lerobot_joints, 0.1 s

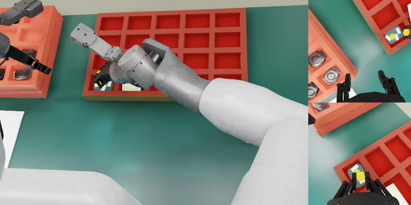R joints 50 18 -80 -76 52 34 1, 467 117 83, 35 62 -70, 87 -49 0, 17. L joints -92 56 112 -94 -104 54 13, 458 267 142, 22 -13 -97, -49 -87 0, 59. Camera 19 -203 874, 41 19 -89, 9 -98 -16
{"right_j1.pos": 49.6, "right_j2.pos": 17.9, "right_j3.pos": -79.7, "right_j4.pos": -76.2, "right_j5.pos": 52.2, "right_j6.pos": 33.7, "right_j7.pos": 1.1, "right_grip.pos": 24, "left_j1.pos": -92.1, "left_j2.pos": 55.9, "left_j3.pos": 112.1, "left_j4.pos": -94.1, "left_j5.pos": -104.0, "left_j6.pos": 53.9, "left_j7.pos": 13.2, "left_grip.pos": 81}

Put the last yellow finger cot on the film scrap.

{"right_j1.pos": 49.6, "right_j2.pos": 17.6, "right_j3.pos": -79.9, "right_j4.pos": -75.9, "right_j5.pos": 52.1, "right_j6.pos": 33.6, "right_j7.pos": 1.2, "right_grip.pos": 20, "left_j1.pos": -92.1, "left_j2.pos": 55.9, "left_j3.pos": 112.1, "left_j4.pos": -94.1, "left_j5.pos": -104.0, "left_j6.pos": 53.9, "left_j7.pos": 13.2, "left_grip.pos": 83}
